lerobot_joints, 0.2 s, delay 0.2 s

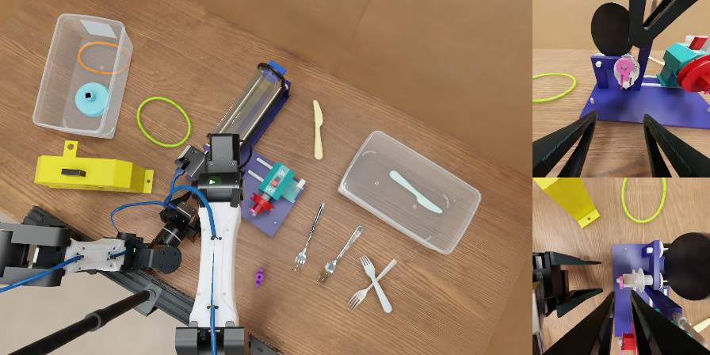R joints 32 104 88 -61 -16 -52, 316 -12 147, 2 33 -94, 99 -10 -1, 21. L joints -66 103 25 47 -58 -28, 260 8 70, 94 -6 -32, -7 -100 -1, 59. Camera 271 -180 959, 14 8 -99, 49 -87 0
{"right_j1.pos": 31.5, "right_j2.pos": 104.1, "right_j3.pos": 88.2, "right_j4.pos": -61.2, "right_j5.pos": -16.1, "right_j6.pos": -52.1, "right_grip.pos": 23, "left_j1.pos": -66.3, "left_j2.pos": 103.4, "left_j3.pos": 25.2, "left_j4.pos": 47.3, "left_j5.pos": -58.3, "left_j6.pos": -28.1, "left_grip.pos": 63}

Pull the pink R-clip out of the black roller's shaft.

{"right_j1.pos": 32.3, "right_j2.pos": 104.3, "right_j3.pos": 85.2, "right_j4.pos": -57.4, "right_j5.pos": -16.1, "right_j6.pos": -51.3, "right_grip.pos": 23, "left_j1.pos": -66.3, "left_j2.pos": 103.3, "left_j3.pos": 25.2, "left_j4.pos": 47.3, "left_j5.pos": -58.3, "left_j6.pos": -28.1, "left_grip.pos": 64}
